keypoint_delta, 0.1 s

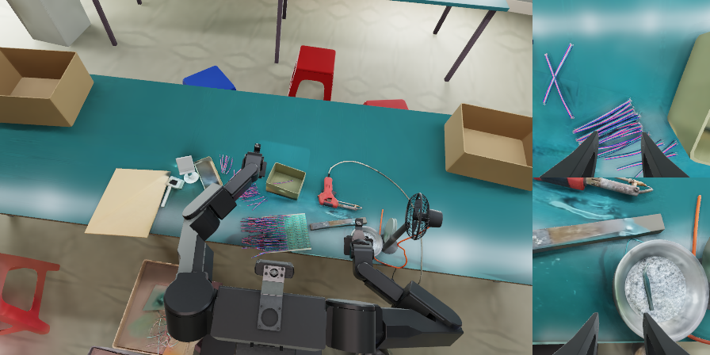R 379 1166 416, 17 82 55, 99 -14 -9, 35. L -27 1172 722, -2 98 22, 99 5 -14, 34. Camera 1269, 2 86 52, 100 -2 0

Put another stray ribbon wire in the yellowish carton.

R500500500496501501504499500 L446537510501502498490505466
